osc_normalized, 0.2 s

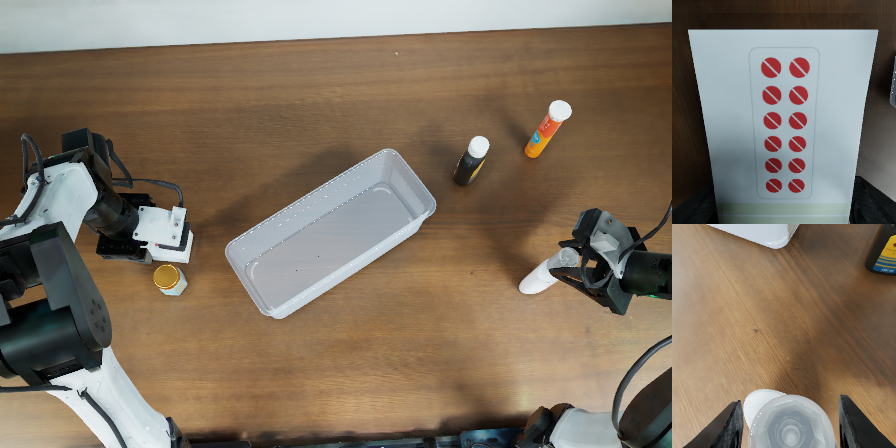R 253 -311 129, 38 60 -70, 84 -54 -1, 41. L 350 328 16, -2 -11 -99, -99 13 1, 55. Camera 36 25 893, 36 -1 -93, -5 -100 0

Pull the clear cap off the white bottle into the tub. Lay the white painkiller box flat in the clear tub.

[0.000, 0.000, 0.000, 0.000, 0.000, 0.000, 0.30, 0.000, 0.000, 0.000, 0.000, 0.000, 0.000, 0.01]
